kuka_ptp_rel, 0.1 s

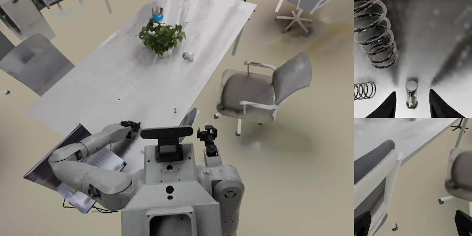R joints 32 -4 -2 127 -4 -26 0, 443 -247 160, 94 0 -35, 1 -100 2, 90. L joints 50 60 -87 -95 -98 -30 16, 565 270 19, 43 -20 -88, 42 91 0, 36. Camera -122 -24 1362, 48 -2 -88, -7 -100 -2

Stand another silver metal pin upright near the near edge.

R: GRIP(89.4)
L: GRIP(36.8)
